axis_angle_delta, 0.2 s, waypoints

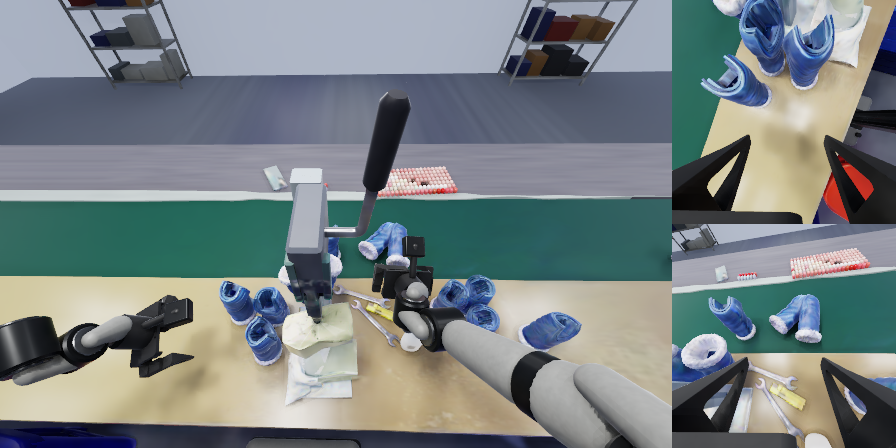R 511 -289 177, 81 11 -58, 4 -99 -13, 88. L 347 174 163, 23 -40 -89, -93 -35 -9, 89. Camera 172 -161 739, 65 3 -76, 2 -100 -2

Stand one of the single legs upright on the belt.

right position: -3.3 -1.4 0.7; rotation: -0.27 -0.05 0.96 5.7; gripper: 9.0
left position: 0.8 0.3 -0.3; rotation: -0.68 -0.29 0.67 5.3
